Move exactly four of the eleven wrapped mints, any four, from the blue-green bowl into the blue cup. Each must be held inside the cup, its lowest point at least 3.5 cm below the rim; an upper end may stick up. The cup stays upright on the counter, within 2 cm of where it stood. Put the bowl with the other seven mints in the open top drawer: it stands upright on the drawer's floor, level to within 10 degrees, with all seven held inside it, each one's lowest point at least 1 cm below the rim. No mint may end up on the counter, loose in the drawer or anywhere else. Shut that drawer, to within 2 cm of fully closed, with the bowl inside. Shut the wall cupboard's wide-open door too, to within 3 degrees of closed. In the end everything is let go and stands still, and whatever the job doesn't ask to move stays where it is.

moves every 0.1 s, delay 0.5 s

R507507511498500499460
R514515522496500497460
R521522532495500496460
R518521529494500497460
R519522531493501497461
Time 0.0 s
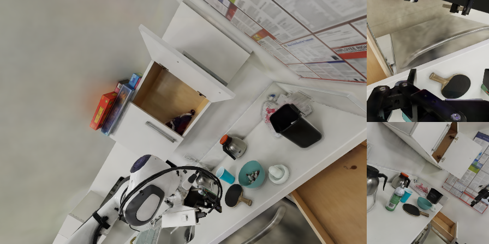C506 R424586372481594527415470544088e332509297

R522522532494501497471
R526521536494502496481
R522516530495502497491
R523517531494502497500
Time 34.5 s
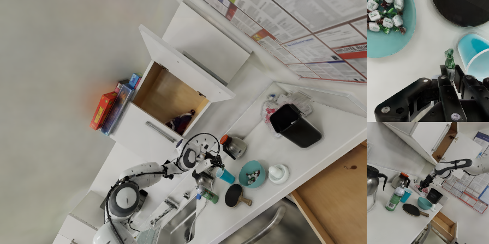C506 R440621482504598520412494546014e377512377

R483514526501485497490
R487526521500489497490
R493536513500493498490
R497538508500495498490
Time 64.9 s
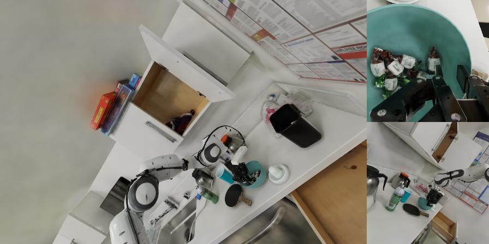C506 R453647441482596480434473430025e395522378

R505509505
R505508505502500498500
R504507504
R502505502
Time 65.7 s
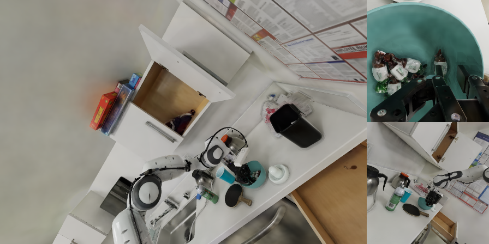C506 R454652442483597482433475430025e396524380

R500503500
R500506500
R500509500
R499511500
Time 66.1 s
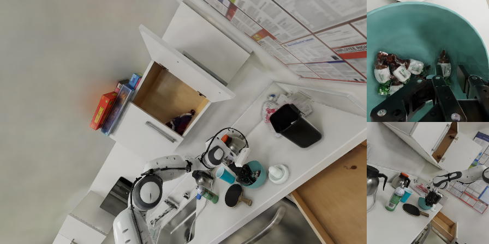C506 R454654442484597482433476430025e397524380

R499512500
R499512500
R500510500
R500506500
R499504500
R499503500
R499503500
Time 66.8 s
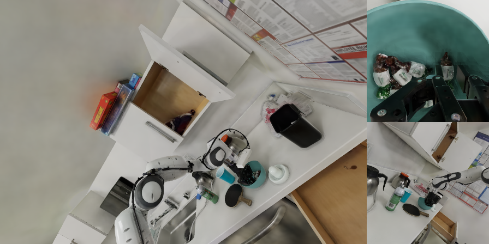C506 R454657442484597482433476430025e397526381

R499503500
R499503500
R499503500
R499503500
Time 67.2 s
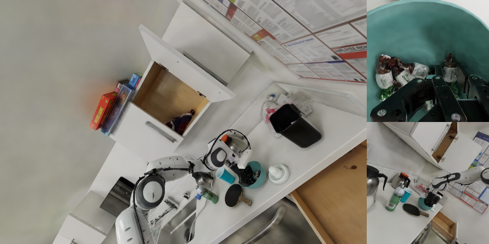C506 R454658442484597482433476430025e398526381

R499503500
R499503500
R499502500
R499502500
R499502500
R499502500500500500475
R499502500500500500475
R500502500500500500479
R500501500500500500482
R500501500500500500482
R500500500500500500482
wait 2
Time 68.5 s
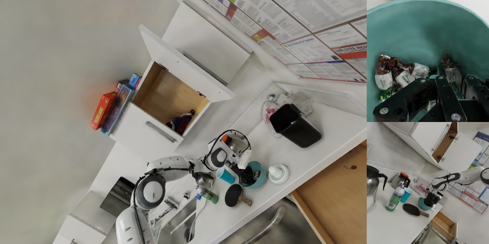C506 R454658442484597482433476430018e398526381

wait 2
R500481501
R501461501
R503448506503503497490
R505436509506506495490
R505432512510510493490
R504434513513512492490
R503440514515514491490
R503444513515514491490
R503447513516515490490
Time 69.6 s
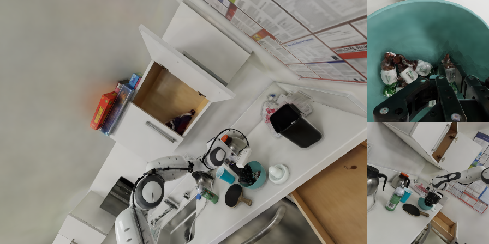C506 R455656443485597483433477430018e397526381

R504447513516515490490
R500458507512511493490
R496468500507506497490
R494478495504503499490
